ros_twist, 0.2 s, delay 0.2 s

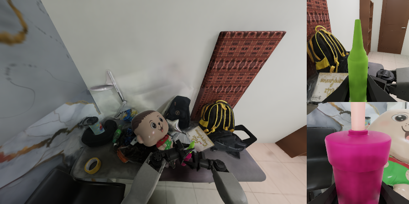R 388 -153 199, 25 97 -1, 97 -25 0, 46. L 388 -157 358, 29 -96 4, -96 -29 0, 21. Base. Camera 153 60 878, 79 1 -61, 0 -100 0

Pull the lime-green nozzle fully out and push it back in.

right_twist: {linear: {x: 0.002, y: 0.002, z: -0.001}, angular: {x: -0.01, y: 0.02, z: -0.01}}
right_gripper: {position: 0.032}
left_twist: {linear: {x: -0.003, y: 0.003, z: -0.070}, angular: {x: 0.11, y: 0.00, z: 0.00}}
left_gripper: {position: 0.015}
cmd_vel: {linear: {x: 0.000, y: 0.000}, angular: {z: 0.00}}
